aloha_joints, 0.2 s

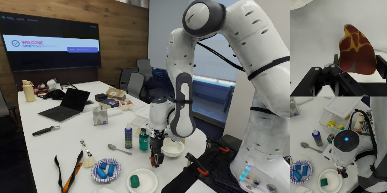R joints 19 37 -5 -147 -34 184 -16, 367 148 74, 1 0 -100, -90 43 -1, 63. Camera -35 584 637, 71 -63 -33, -66 -75 2
[0.335, 0.640, -0.081, -2.562, -0.596, 3.219, -0.280, 0.72]

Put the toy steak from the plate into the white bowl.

[0.153, 0.563, -0.055, -2.625, -0.664, 3.233, -0.376, 0.26]
